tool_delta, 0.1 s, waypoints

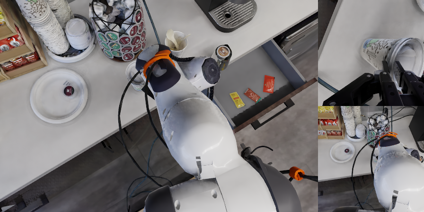R -36 945 357, -49 83 25, -70 -55 45, 16. Camera 1086, 0 96 26, 100 0 0

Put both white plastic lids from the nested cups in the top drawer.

R498504498500499501500
